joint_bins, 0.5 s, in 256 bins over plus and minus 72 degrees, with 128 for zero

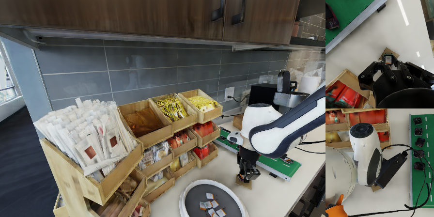R joints 3 -13 -12 -160 -4 149 -61, 374 -55 27, 0 0 -100, -81 58 0, 36. Camera 167 491 528, 81 -49 -32, -53 -85 -4

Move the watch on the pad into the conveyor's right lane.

123 131 113 144 126 116 99 0
